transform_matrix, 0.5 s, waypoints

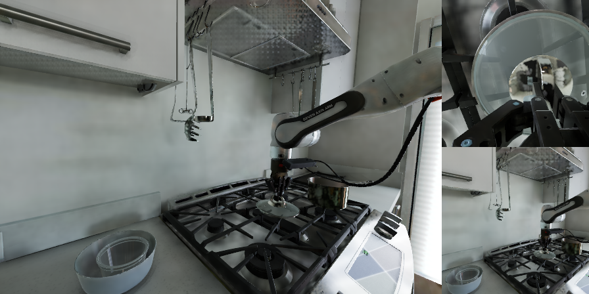R 630 184 100, 0 1 -100, -13 99 1, 13. Camera 50 666 373, 93 -35 -9, -35 -94 2
matrix: -0.991 -0.134 0.002 0.630 -0.134 0.991 0.006 0.184 -0.003 0.006 -1.000 0.100; gripper: 0.013

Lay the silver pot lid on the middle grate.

matrix: -0.991 -0.132 -0.001 0.630 -0.132 0.991 -0.003 0.184 0.001 -0.003 -1.000 0.100; gripper: 0.052
